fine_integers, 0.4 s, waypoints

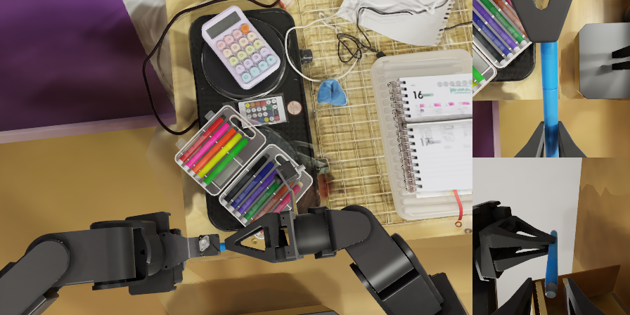R 410 61 199, 0 97 -24, 0 -24 -97, 29. L 408 143 183, -1 -39 -92, -100 1 0, 11. Camera 385 66 899, 21 -3 -98, -12 -99 0
41024,6133,19914,-18163,4,29,2906,40847,14298,18309,19911,-20107,4012,1088

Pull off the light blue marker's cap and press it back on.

40407,384,21349,-18173,75,-106,2986,42200,13366,17624,21016,-19441,3721,477
